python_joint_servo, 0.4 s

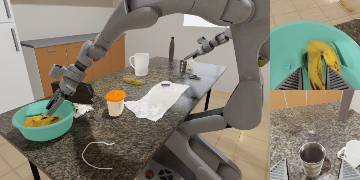R joints -106 -25 56 -135 59 -66 -12, 403 -585 138, 74 -28 -61, -35 -94 0, 100. L joints -32 56 138 -79 -159 -17 52, 634 599 90, 34 55 -76, 90 -44 8, 45. Camera -111 962 505, 53 -75 -40, -81 -58 0
right.servo_j([-1.848, -0.429, 0.974, -2.363, 1.026, -1.159, -0.204])
right.gripper.move(0.100)
left.servo_j([-0.563, 0.977, 2.409, -1.387, -2.776, -0.297, 0.912])
left.gripper.move(0.045)

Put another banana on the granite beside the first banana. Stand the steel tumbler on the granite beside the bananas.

right.servo_j([-1.849, -0.441, 0.905, -2.311, 0.971, -1.092, -0.187])
right.gripper.move(0.099)
left.servo_j([-0.510, 0.948, 2.386, -1.264, -2.820, -0.203, 0.860])
left.gripper.move(0.048)
